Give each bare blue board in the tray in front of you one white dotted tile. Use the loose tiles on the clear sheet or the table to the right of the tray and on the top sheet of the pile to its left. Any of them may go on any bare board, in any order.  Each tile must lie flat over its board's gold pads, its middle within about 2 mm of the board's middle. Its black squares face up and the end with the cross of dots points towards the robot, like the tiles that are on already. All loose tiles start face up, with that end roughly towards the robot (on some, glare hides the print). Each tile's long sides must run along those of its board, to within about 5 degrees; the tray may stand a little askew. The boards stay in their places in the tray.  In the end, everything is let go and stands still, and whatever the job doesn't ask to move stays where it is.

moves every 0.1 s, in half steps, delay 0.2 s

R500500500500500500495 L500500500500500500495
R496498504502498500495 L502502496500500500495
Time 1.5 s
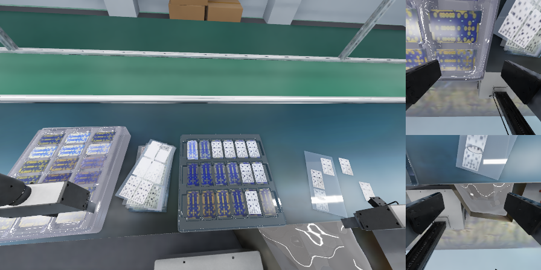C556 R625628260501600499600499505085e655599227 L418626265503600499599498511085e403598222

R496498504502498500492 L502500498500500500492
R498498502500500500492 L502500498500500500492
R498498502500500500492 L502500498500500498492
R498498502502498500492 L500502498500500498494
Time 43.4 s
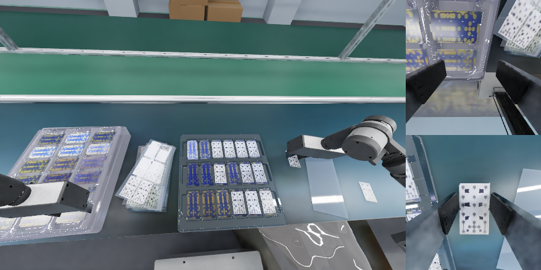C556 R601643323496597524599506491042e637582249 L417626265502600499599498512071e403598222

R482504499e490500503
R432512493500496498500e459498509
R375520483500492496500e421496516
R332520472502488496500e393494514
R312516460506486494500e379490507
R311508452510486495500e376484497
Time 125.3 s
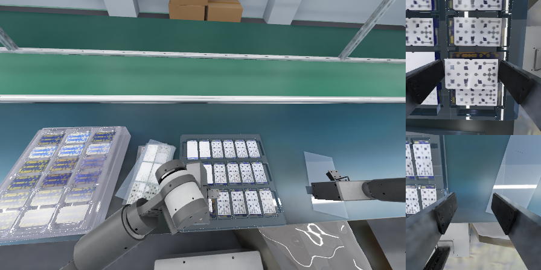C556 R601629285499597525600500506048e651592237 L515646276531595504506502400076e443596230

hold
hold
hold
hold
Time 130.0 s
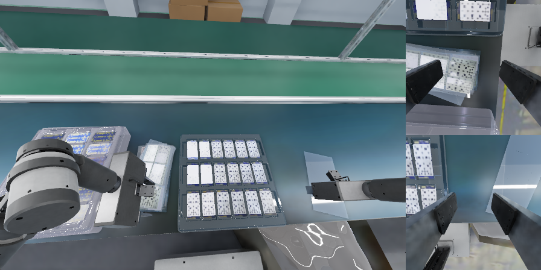C556 R601629285499597525600500506048e651592237 L466629274525597502507501400081e410592231

hold
hold
hold
hold
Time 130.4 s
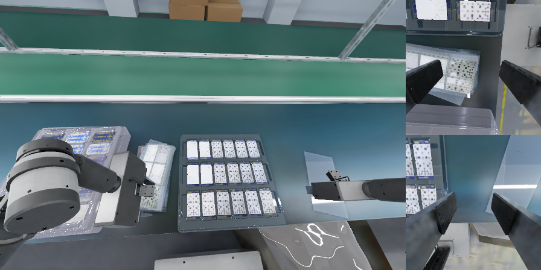C556 R601629285499597525600500506048e651592237 L466629274525597502507501400081e410592231

done
